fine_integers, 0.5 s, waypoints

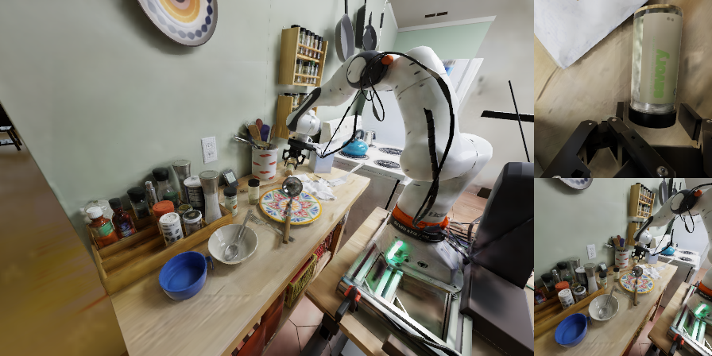R 635 -189 25, 7 21 -98, 80 57 18, 65. Camera 7 633 457, 63 -63 -45, -69 -73 5
63496,-18925,2496,-14067,-27567,-3380,6479

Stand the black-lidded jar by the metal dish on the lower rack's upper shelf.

63365,-18824,2589,-14069,-27548,-3430,6440
